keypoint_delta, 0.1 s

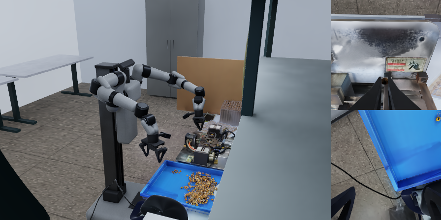R -60 711 1268, 0 100 0, 73 0 -69, 89. L 231 775 1765, 12 99 -6, 35 2 94, 8. Base. Camera 881, 0 34 94, 100 0 0

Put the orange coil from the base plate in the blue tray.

R500500500497500503503501498 L492468496499499495504500509 B500500500
